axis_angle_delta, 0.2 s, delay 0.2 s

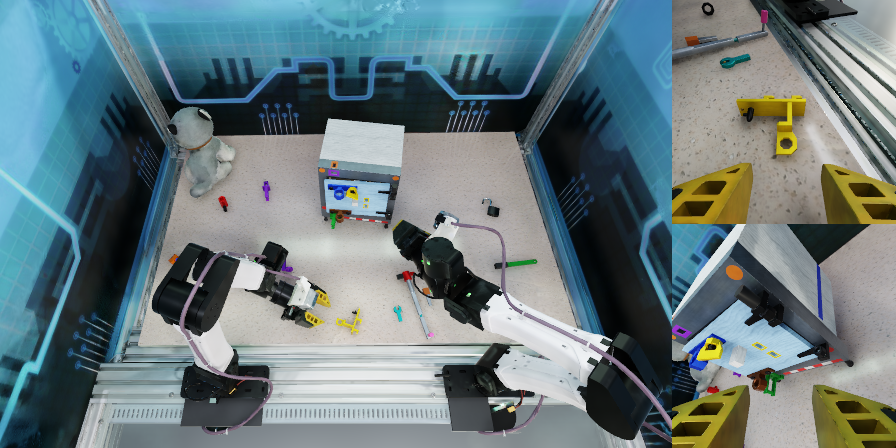R 300 -118 208, 91 27 -31, -1 -75 -67, 33. L 156 79 38, -30 -87 -39, -94 33 0, 38. Camera -151 34 984, 51 1 -86, 0 -100 -1

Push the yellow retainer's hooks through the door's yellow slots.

right position: -1.9 -3.0 -1.5; rotation: -0.69 0.00 0.73 24.2; gripper: 3.3
left gripper: 3.8
